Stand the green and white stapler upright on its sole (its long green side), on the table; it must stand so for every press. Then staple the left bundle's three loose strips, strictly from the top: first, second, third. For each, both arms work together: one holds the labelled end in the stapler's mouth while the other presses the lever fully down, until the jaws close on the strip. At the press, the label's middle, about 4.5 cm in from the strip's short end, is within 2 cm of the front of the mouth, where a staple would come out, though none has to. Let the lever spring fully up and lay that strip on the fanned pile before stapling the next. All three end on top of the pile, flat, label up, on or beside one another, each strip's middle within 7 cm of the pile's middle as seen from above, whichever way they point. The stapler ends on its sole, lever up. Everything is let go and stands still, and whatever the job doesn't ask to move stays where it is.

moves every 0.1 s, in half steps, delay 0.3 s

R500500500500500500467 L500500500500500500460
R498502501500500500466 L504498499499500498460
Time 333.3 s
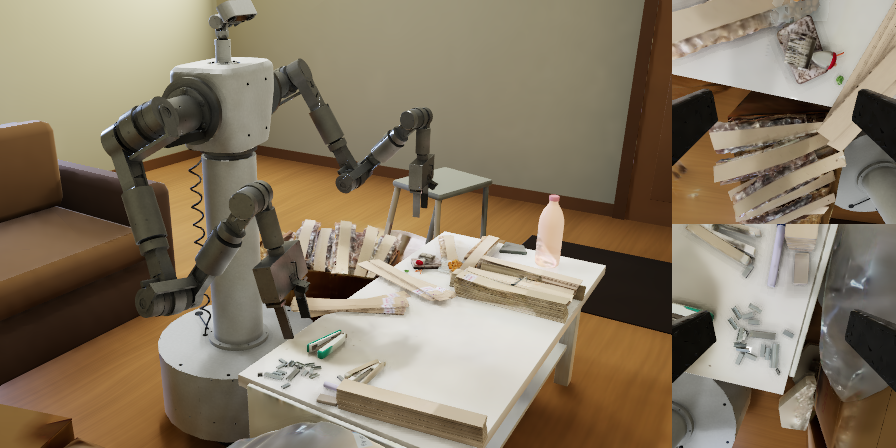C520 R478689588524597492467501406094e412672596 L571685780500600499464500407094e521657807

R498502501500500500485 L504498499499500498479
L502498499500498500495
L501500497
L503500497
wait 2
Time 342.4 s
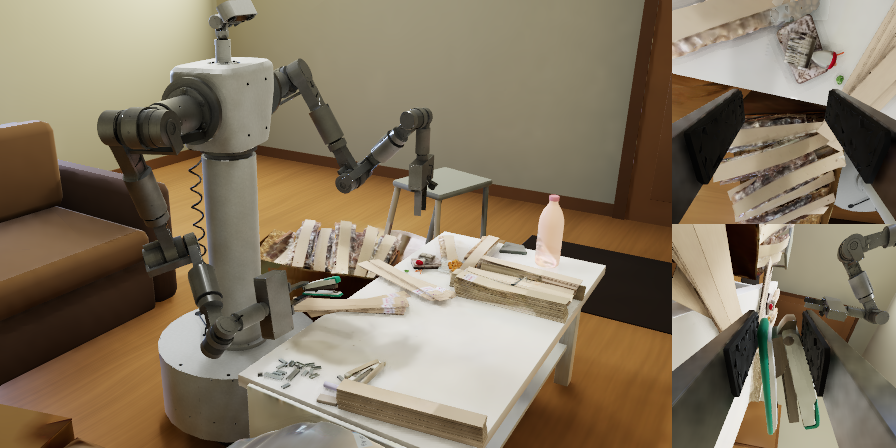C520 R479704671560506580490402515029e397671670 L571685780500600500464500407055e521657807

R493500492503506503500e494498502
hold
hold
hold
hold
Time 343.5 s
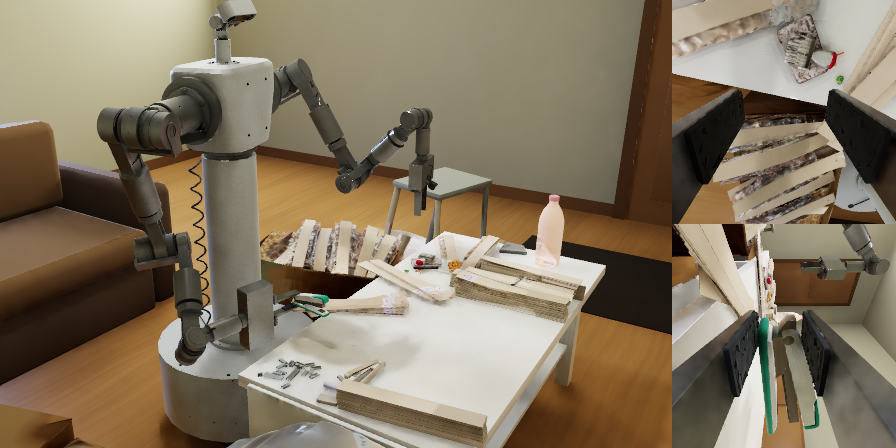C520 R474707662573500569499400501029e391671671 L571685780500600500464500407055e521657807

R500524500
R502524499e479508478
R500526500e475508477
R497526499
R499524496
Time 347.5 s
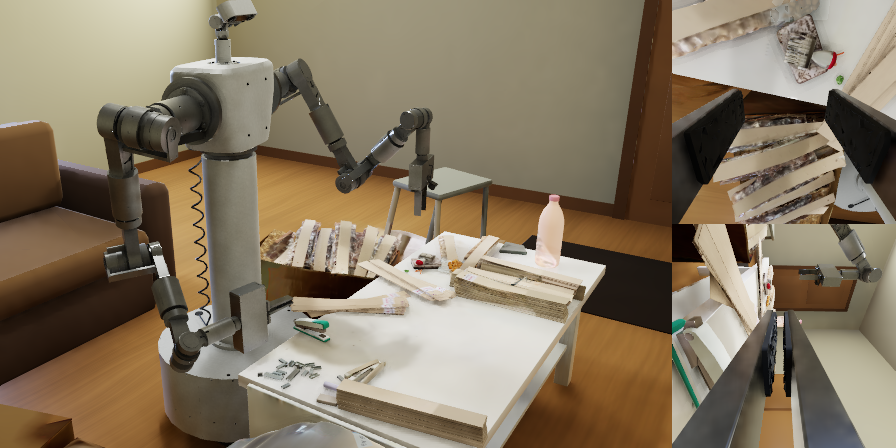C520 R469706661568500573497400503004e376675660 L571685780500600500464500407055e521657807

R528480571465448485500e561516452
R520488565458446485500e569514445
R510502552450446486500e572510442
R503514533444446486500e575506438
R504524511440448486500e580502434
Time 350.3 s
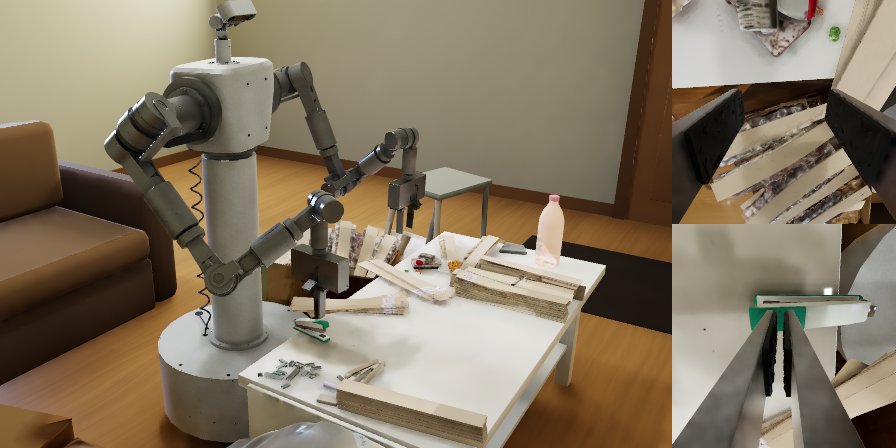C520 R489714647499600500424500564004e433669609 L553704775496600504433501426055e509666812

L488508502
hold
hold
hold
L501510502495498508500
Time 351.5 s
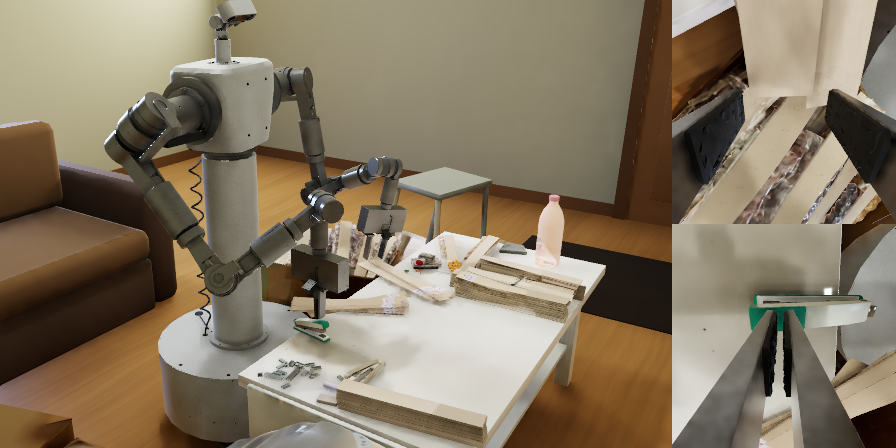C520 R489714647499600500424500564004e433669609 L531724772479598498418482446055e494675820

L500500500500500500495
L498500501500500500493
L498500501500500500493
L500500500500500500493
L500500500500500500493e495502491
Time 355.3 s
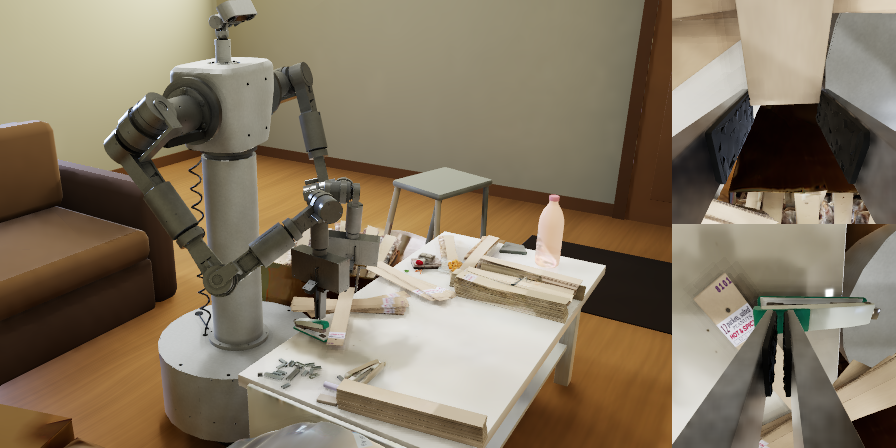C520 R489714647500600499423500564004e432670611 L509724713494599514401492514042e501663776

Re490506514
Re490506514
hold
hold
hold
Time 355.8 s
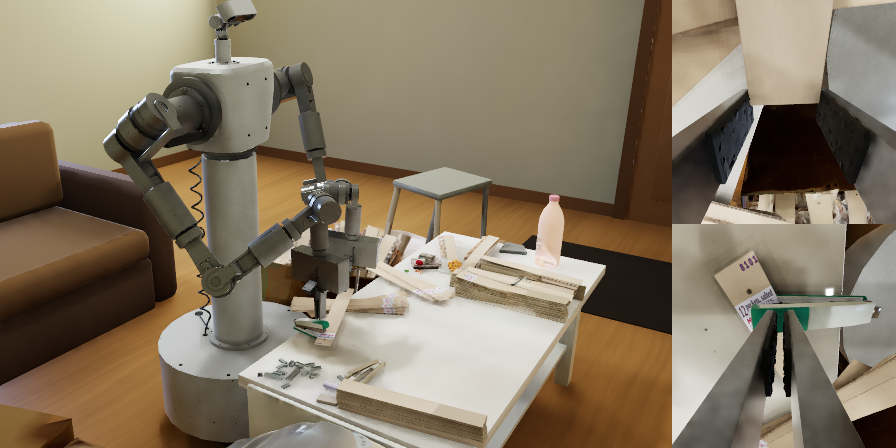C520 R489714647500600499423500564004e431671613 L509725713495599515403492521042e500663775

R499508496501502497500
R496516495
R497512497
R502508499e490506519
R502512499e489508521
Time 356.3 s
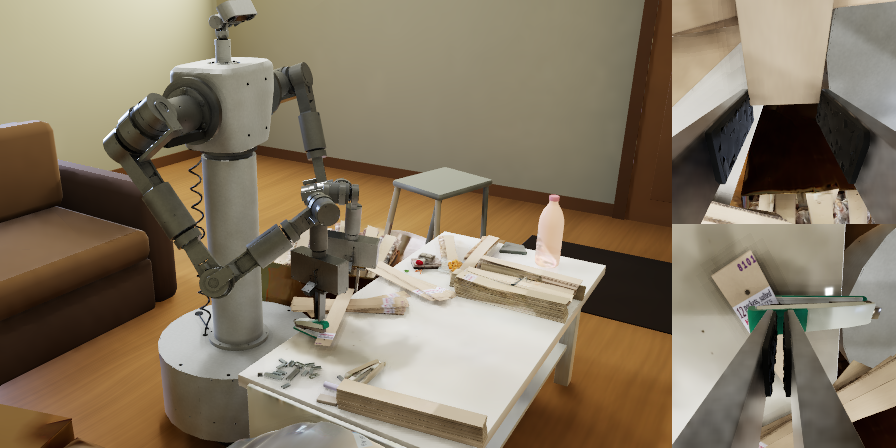C520 R489716647500600500424500565004e430672614 L509725713495599515403491522042e500663775

R500510500
R501510497
R501512497
R501510497
R502506499
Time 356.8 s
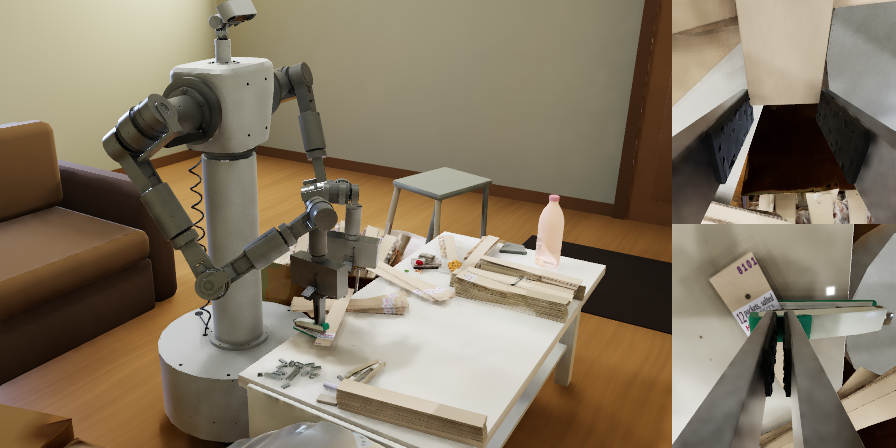C520 R489718646501600500424501565004e427673616 L509725713495599515403491522042e500663775

R502506499e494504513
R501506497e495504515
R500506500
R502506499
R502506499
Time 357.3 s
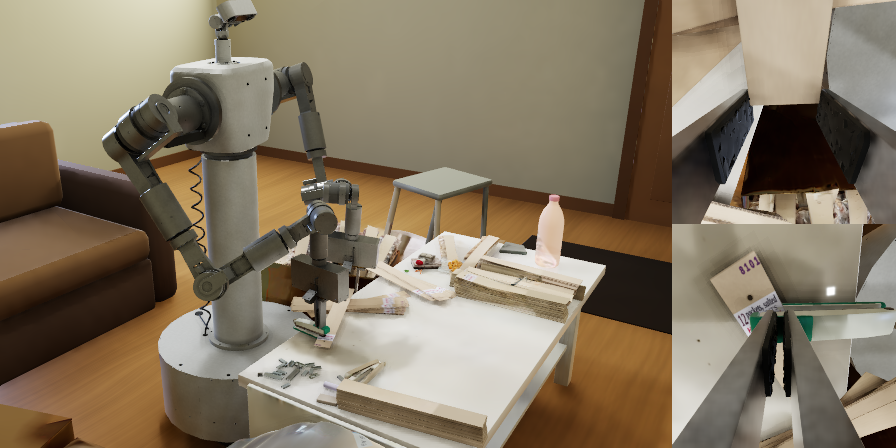C520 R489720646501600500424501565004e426674617 L509725713495599515403491522042e500663775

R502506499
R501506497
R501506497
R500500500
R500500500
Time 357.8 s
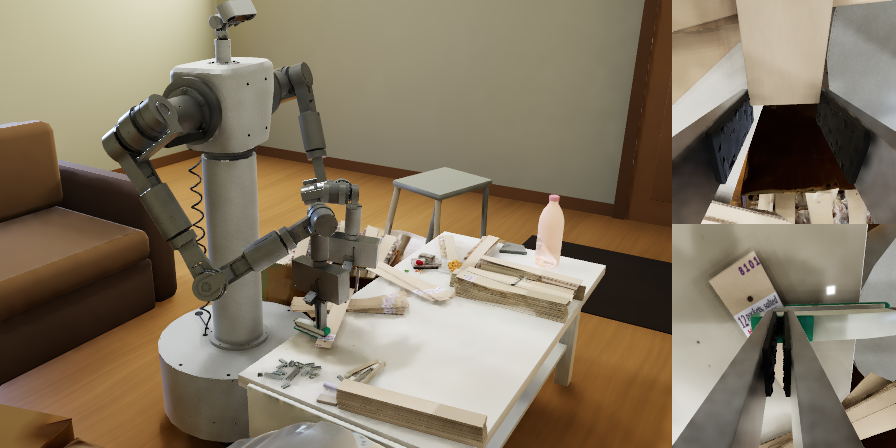C520 R490721646501600500424501565003e426674617 L509725713495599515403491521042e500663775

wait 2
R498466505
R493430509
R496454506
R500490500
hold
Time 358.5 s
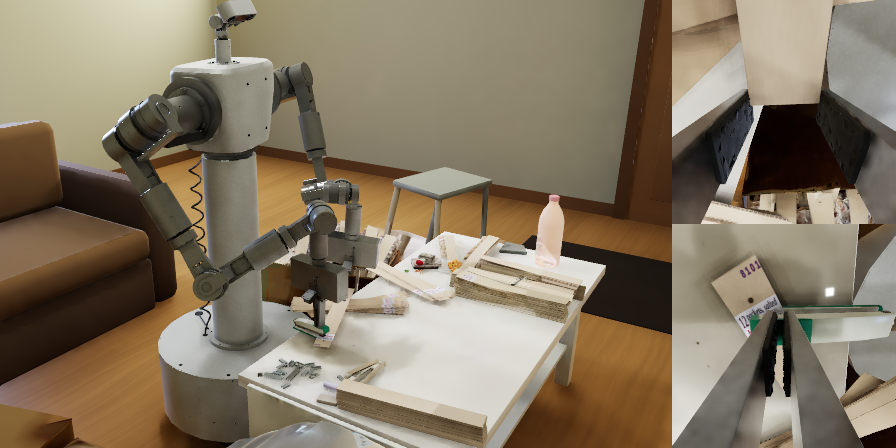C520 R488718646500600500424500565003e426674618 L509725713495599515403491522042e500663775

hold
L500496500500488500500
L500492500499476498500
L500488500497470499500
L498484501498468501500
L498490501500484500500
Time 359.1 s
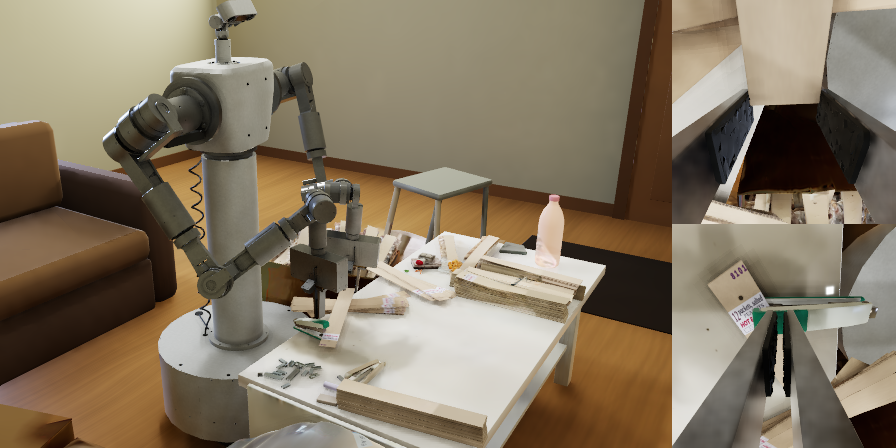C520 R489713647501600500424501565003e429673618 L509724713494599514402492515042e499663775

hold
hold
hold
L493504505498494501500e486510507
L476508522494478500500e451534522
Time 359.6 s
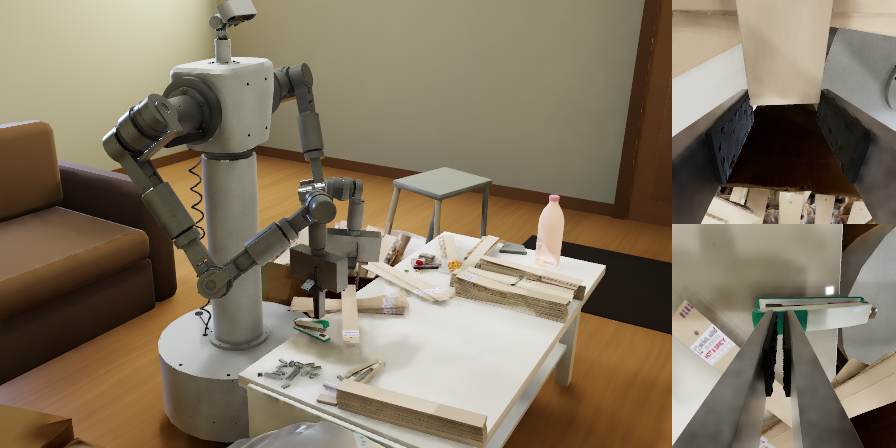C520 R489713647501600500424501565003e429673618 L509722713492599512400492499042e496665775

L461512546492460501500e411554541
L454514566494448500500e390556549
L458514577498448501500e396544547
L471510560501464502500e426528531
L488506526503486501500e470510511
L495502504
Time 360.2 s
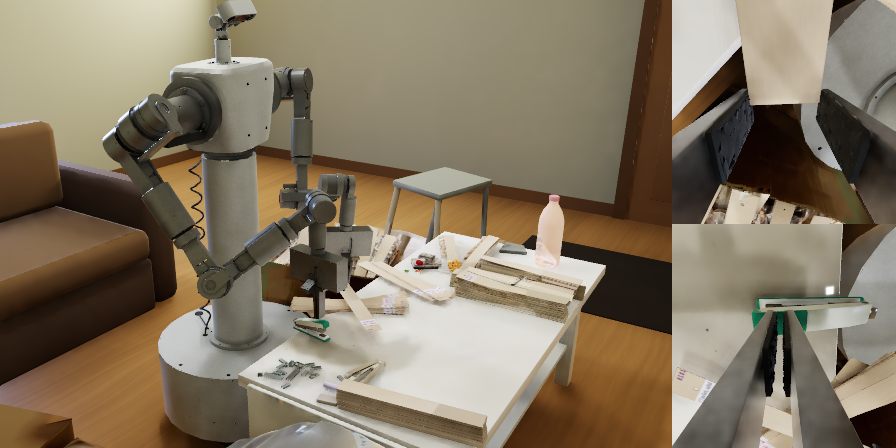C520 R489713647501600500424501565003e429673618 L502724723490599504406492468042e480674782

hold
hold
hold
L500500500500500500514
L500502500500500500512
L500480500e524498508
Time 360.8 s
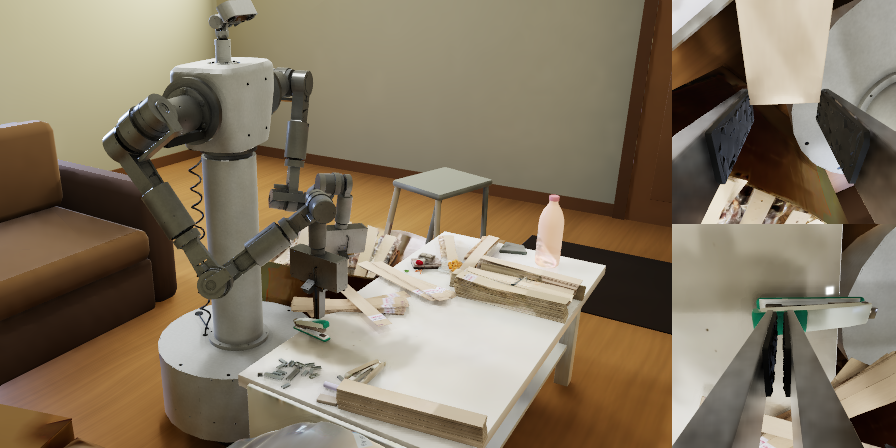C520 R489713647501600500424501565003e429673618 L498725729488599504410491458042e472677786

L500458500e533494503
L503454501
L500456500
L499474498
L500494500e513500506
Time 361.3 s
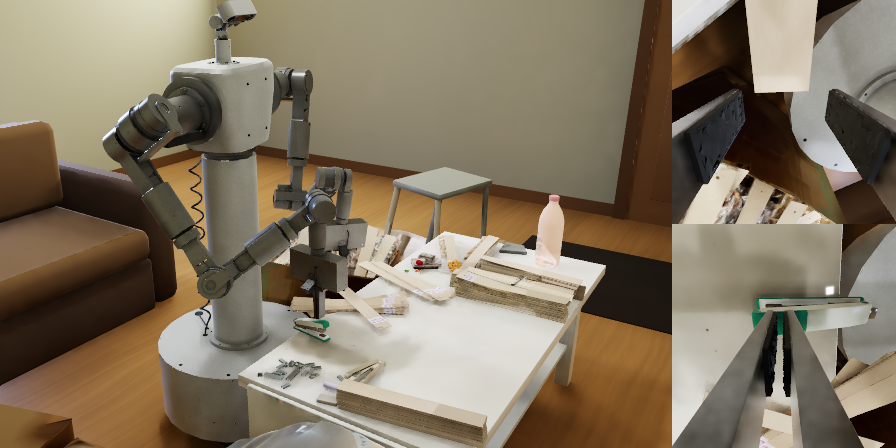C520 R489713647501600500424501565003e429673618 L499719729488599504410491457055e475676785

Le512500510
hold
hold
hold
L513510519501500502500e511504519
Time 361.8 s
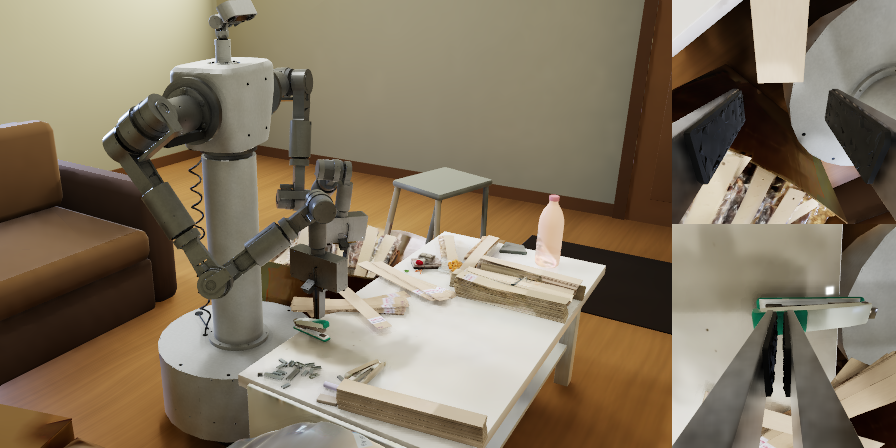C520 R489713647501600500424501565003e429673618 L499715729488599504410491457055e478675785

L549526565503496508500e538506558
L594536619502490512500e569504602
L626526652500484513500e585496633
L636502657496482508500e586482637
L621482633492484503500e572474621
L580480584494488500500e545478577
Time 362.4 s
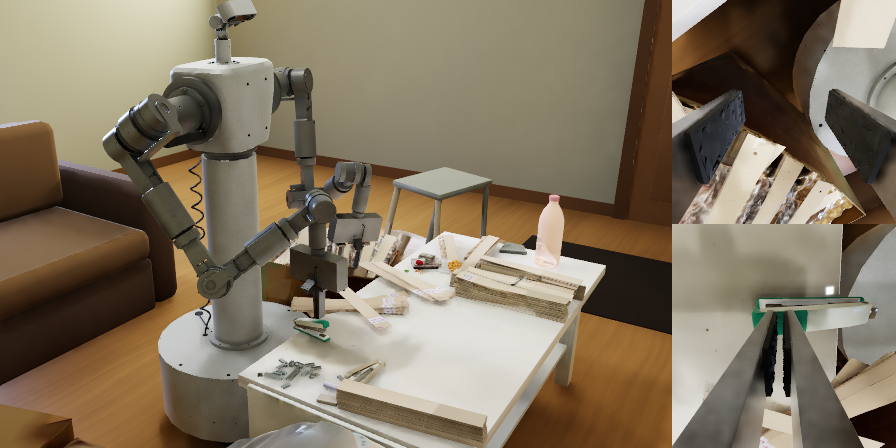C520 R489713647501600500424501565003e429673618 L512720747481598504413485453055e487676798

L531490533e517490530
L506498506
hold
hold
hold
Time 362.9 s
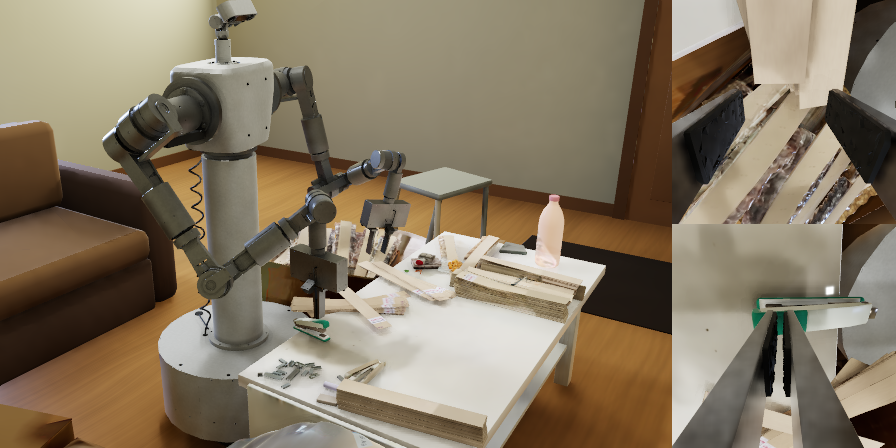C520 R489713647501600500424501565003e429673618 L533718770479598498419482445055e500672820

L502510499501502497500
L502522499504502494500
L500526500504500494500
L499528498502500495500
L500528500
L500526500
L500514500
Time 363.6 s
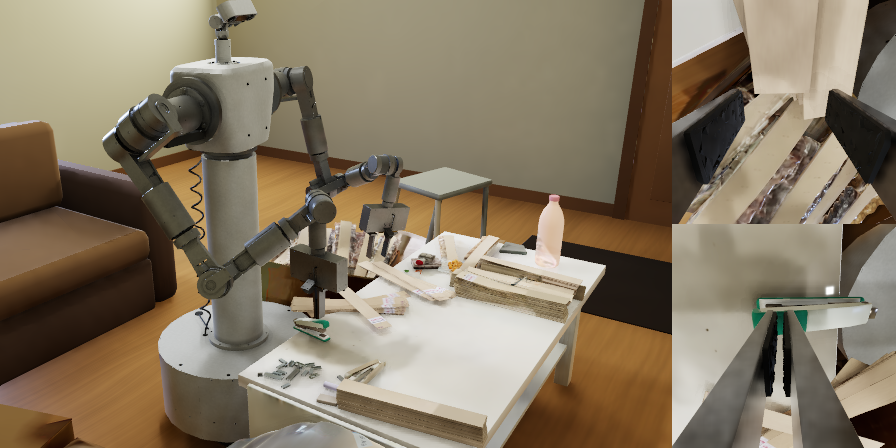C520 R489713647501600500424501565003e429673618 L534722769483598500417485446055e499672821

L497504499500500500495
L495502498500500500495
L495500498500500500493
L495500498500500500493
L496500499500500500493
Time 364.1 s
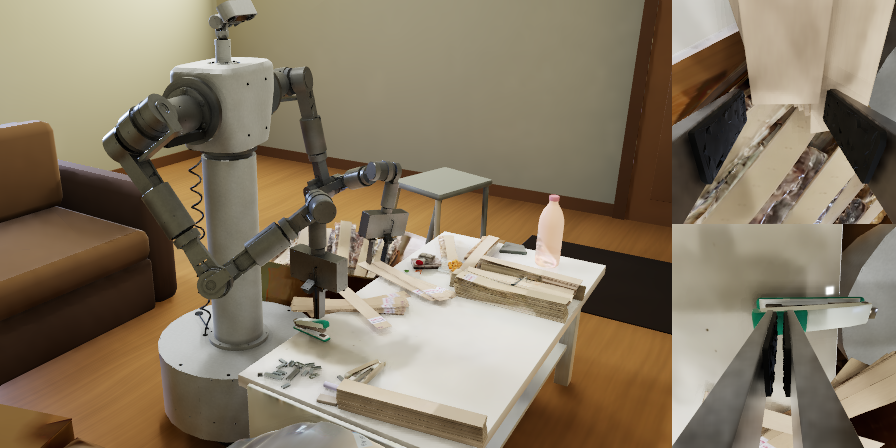C520 R489713647501600500424501565003e429673618 L533726769483599501417486446052e498673821

L497500499500500500493
L499500498500500500493
L500500500500500500493
L500480500500500500495
L500460500500500500506
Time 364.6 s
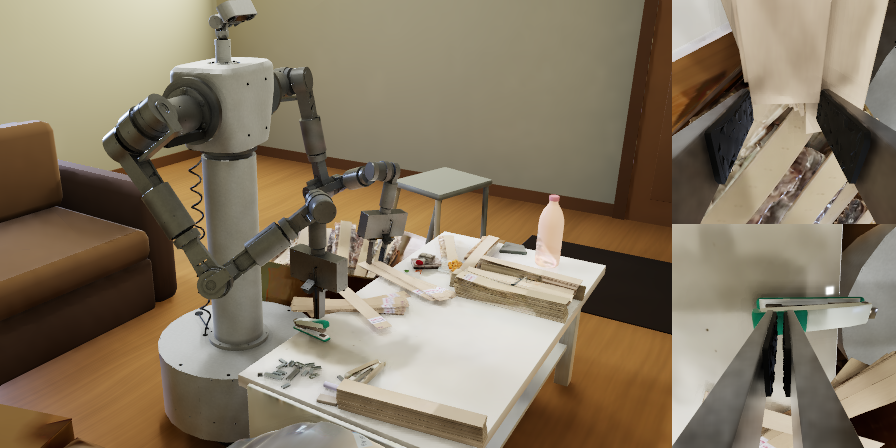C520 R489713647501600500424501565003e429673618 L533726769484599500417486446043e497673821

L500454500
L500454500e508496476
L502474499e503498480
L499496498
hold
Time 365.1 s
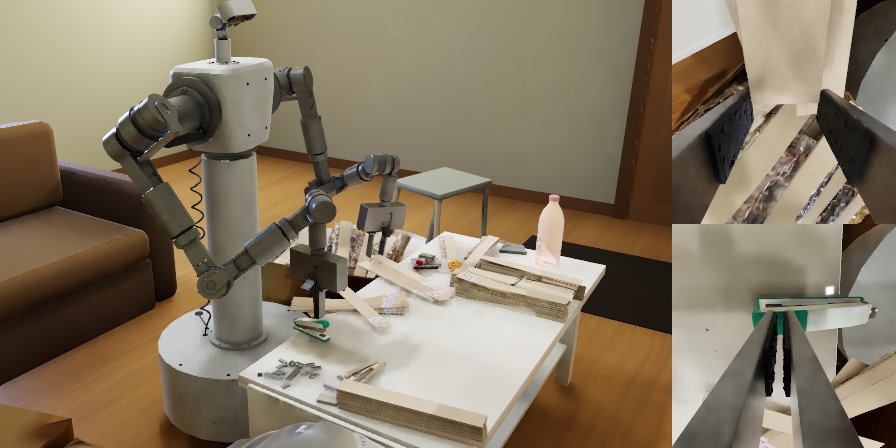C520 R489713647501600500424501565003e429673618 L532719769483599501417486446043e499673820

hold
L496502484501504502500e505498490
L483510442501516502500e513494465
L467516391499530503500e520490437
L448518357499540503500e526482414
L437516344499546498500e528474401
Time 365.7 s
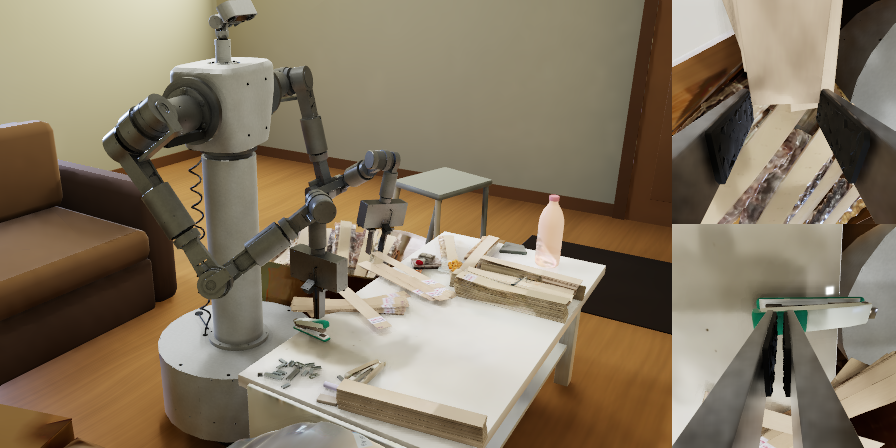C520 R489713647501600500424501565003e429673618 L531717766483598502416486448043e500672814

L433514350502550495500e526466395
L434512366505548490500e521460394
L447508389505542485500e517460407
L463504422504532488500e510466428
L479502454502520493500e503478456
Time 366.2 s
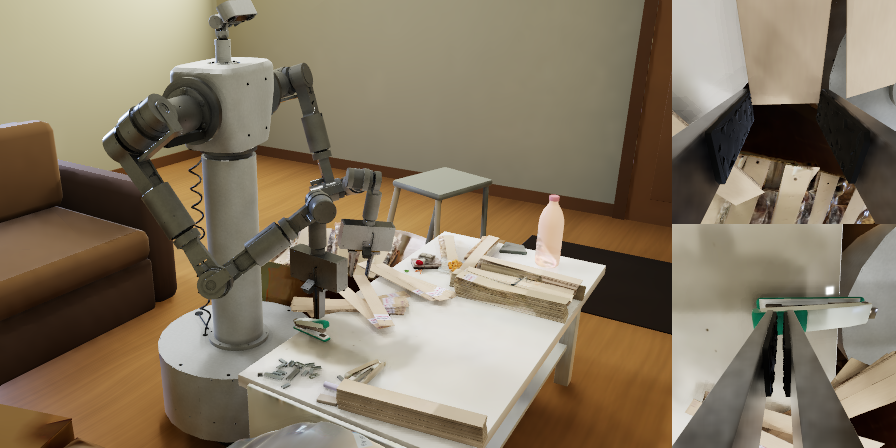C520 R489713647501600500424501565003e429673618 L516722729486599509402488485043e506666792

L493500481501508497500e502492482
hold
hold
hold
hold
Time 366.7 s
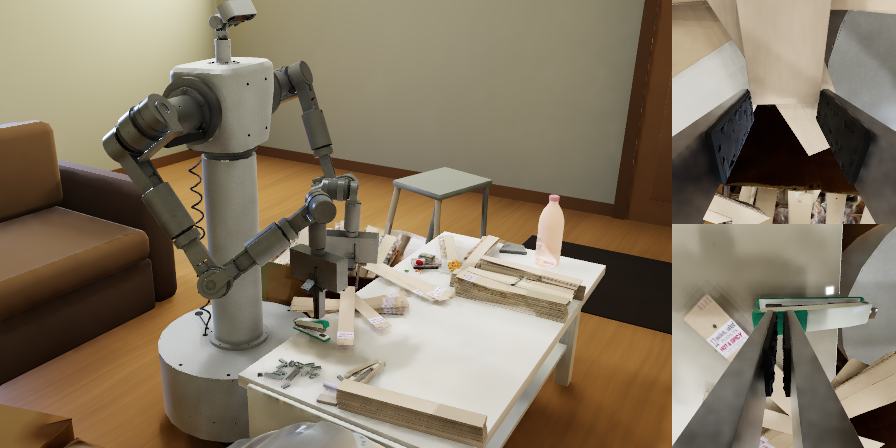C520 R489713647501600500424501565003e429673618 L509723714496599514400495505043e508660778

R500502500 L500502500499506496500
L499502498498512494500
R500504500 L499502498499516498500e473516497
R500504500 L500504500500520500500e464520494
R500504500 L497504497500516500500
R500504500 L499504496500514500500
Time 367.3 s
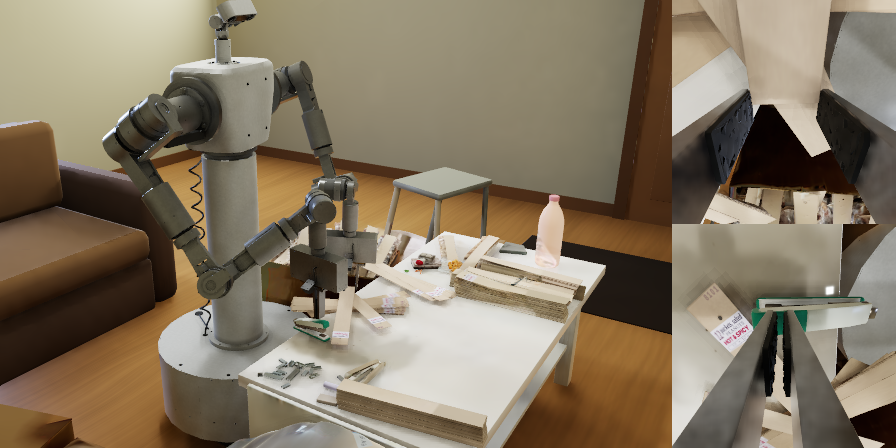C520 R489713647501600500424501565003e429673618 L510723714499599513401497512043e507660778

L501502497500508500500e482508498
Le480510499
hold
hold
hold
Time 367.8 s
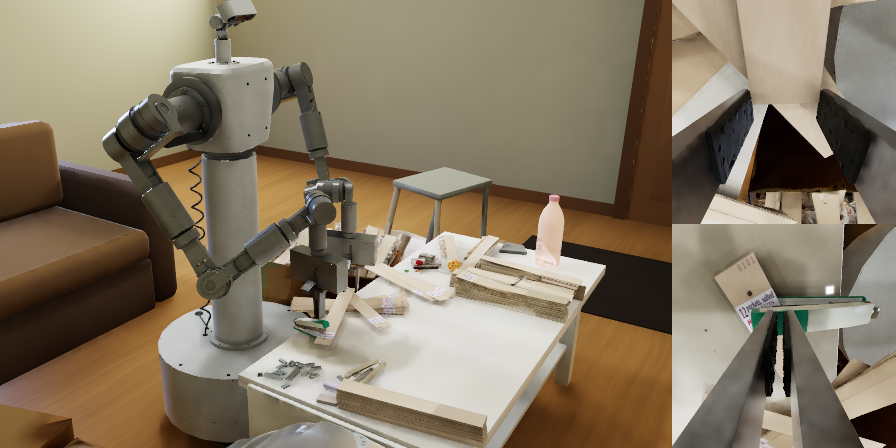C520 R489714647501600500424501565003e428673618 L510724713501599513403497524043e502663777

hold
R501508502499498503500
R501514504
R503514501
R502514499
R501514497
R501514497
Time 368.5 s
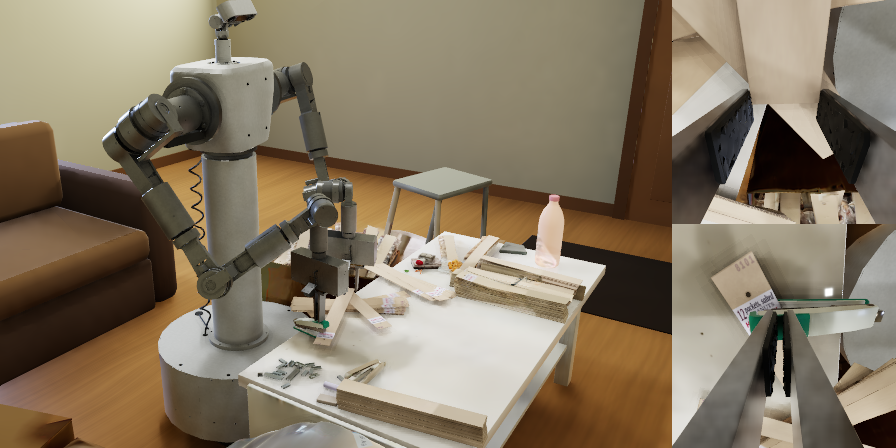C520 R489716647500600500424500565003e428673619 L509724713500599513403497524043e502663777

R502510499
R502508499
R501510497
R501510497
R500506500
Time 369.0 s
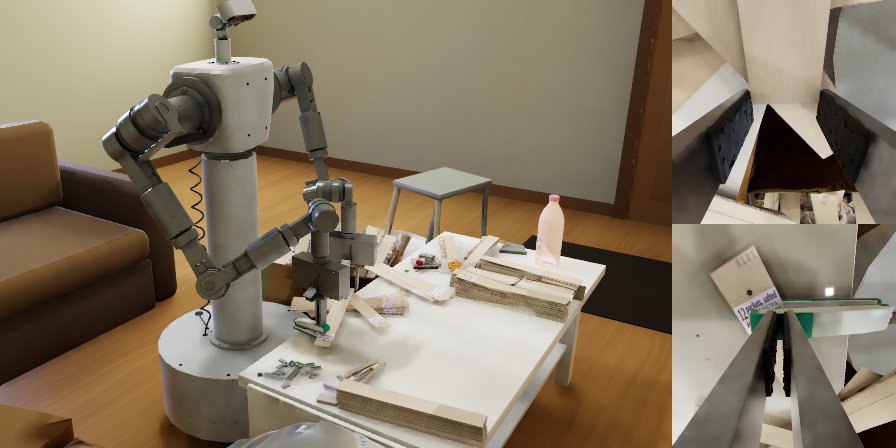C520 R490719647500600500424500565003e427674618 L509724713500599513403497524043e502663777

R500504500
R502504499
R502506499
R500506500
R502506499
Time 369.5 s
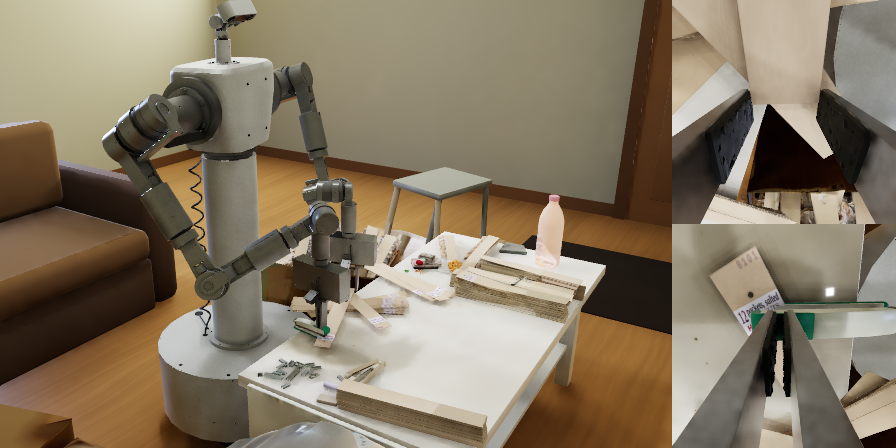C520 R490721646500600500424500565003e427674618 L510724713500599513403497524043e502663777

R500500500
R500500500
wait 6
R495466504
R490432508
R493456505
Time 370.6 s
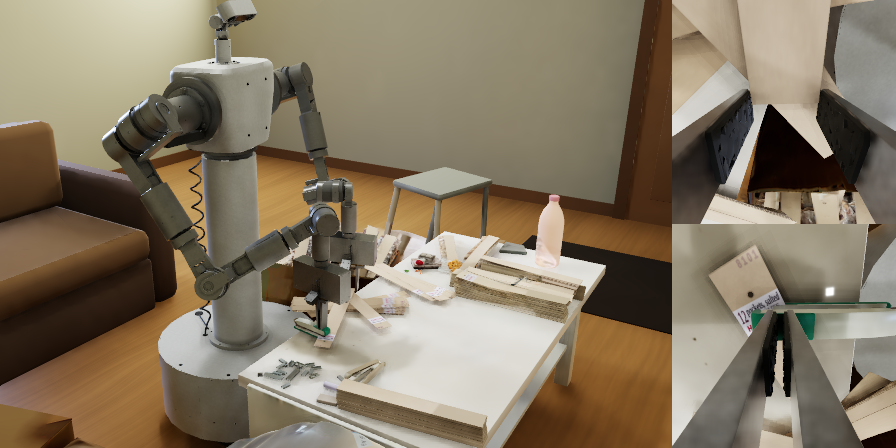C520 R490721646500600500424500564003e427674618 L510724713501599513403497524043e502663777

R501490502
hold
hold
L500496500498488501500
L500492500498476501500
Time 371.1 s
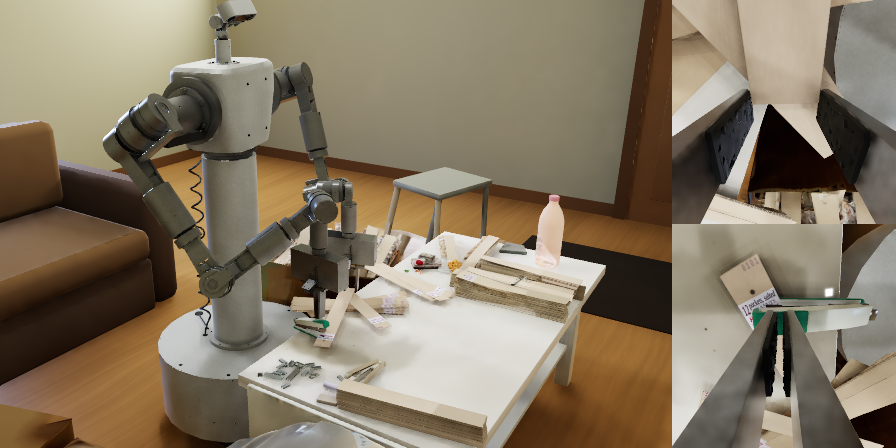C520 R489713647500600499423500564003e429673619 L510724713501599513403497524043e501663777

L500488500500472500500e467512491
L498484501498470501500e462514488
L498490501498482501500
hold
hold
hold
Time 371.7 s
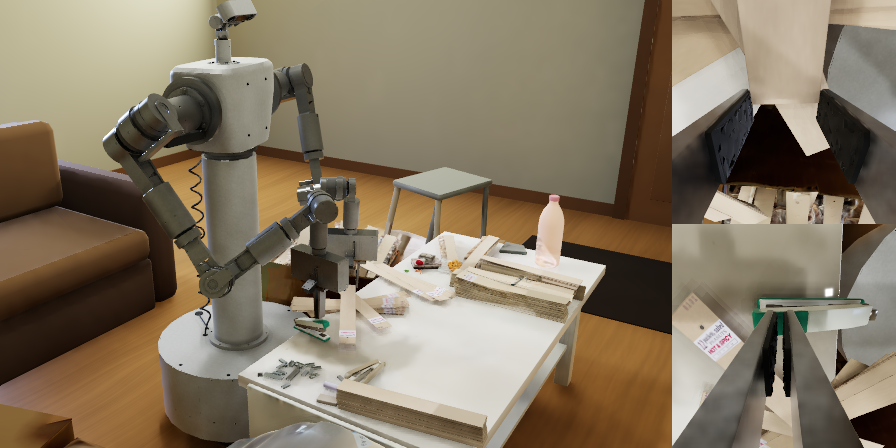C520 R489713647500600499423500564003e429673619 L509721713497599511400497503043e496666776

L492502507497494499500e484510508
L474506527495478498500e448534526
L454510555493460498500e407554542
L447514583494448500500e384556555
L450512591497448503500e385546553
L465508566501464502500e421526535
